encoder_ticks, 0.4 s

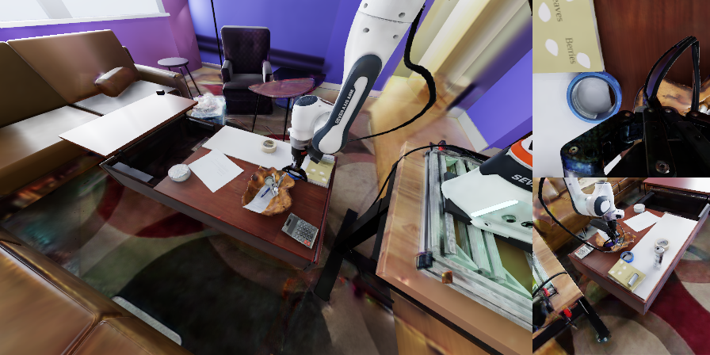R joints 0 57 -1 -116 -23 169 17, 498 -6 135, -8 -9 -99, -8 99 -9, 1. Camera 327 517 686, 37 -54 -76, -80 -60 4
2051,2693,2032,724,1788,3972,2244,1

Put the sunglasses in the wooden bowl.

2154,2709,2015,787,1850,3917,2381,0
